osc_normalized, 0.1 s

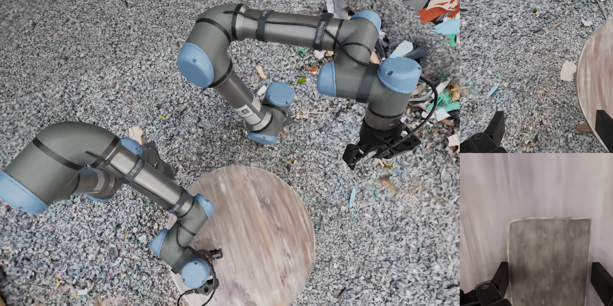R 480 -185 3, 0 0 -100, -12 -99 0, 80. L 374 392 336, 48 1 -88, 0 -100 -1, 88. Camera 358 -32 1057, -21 8 -97, 37 93 0

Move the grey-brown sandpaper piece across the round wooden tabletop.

[0.000, 0.000, 0.006, 0.000, 0.000, 0.000, -0.19, 0.000, 0.000, 0.000, 0.000, 0.000, 0.000, -1.00]
